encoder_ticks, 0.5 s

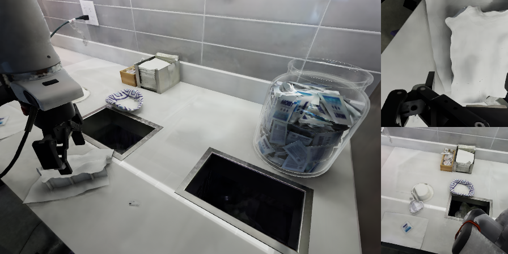R joints -23 -16 -7 -158 -3 143 18, 329 -184 73, -2 0 -100, 72 70 -1, 88. Camera 233 -568 395, 66 45 -60, 57 -82 2
1791,1863,1968,245,2012,3670,2257,88

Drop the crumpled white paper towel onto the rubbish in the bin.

1796,1954,1962,225,2030,3788,2234,88
